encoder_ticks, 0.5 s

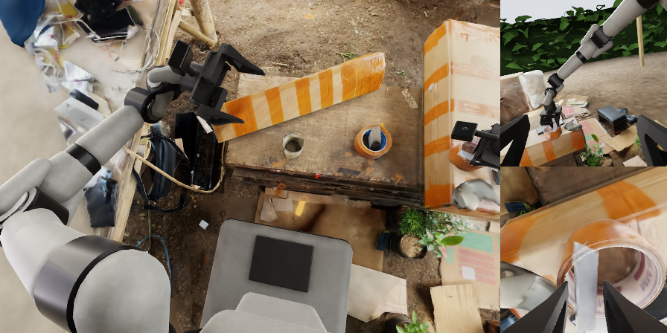R joints -49 49 -61 -52 -3 7 -58, 459 -449 177, 0 -1 -100, 96 -30 0, 29. L joints -29 63 -40 -100 75 -31 -91, 391 119 485, -28 -94 20, -95 25 -19, 89. Camera 162 28 919, 23 14 -96, 19 -98 -10
1489,2606,1356,1453,2017,2129,1390,29,1718,2766,1592,914,2896,1696,1013,89

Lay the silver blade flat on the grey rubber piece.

1495,2597,1365,1466,2009,2120,1393,30,1718,2766,1593,914,2896,1696,1013,90
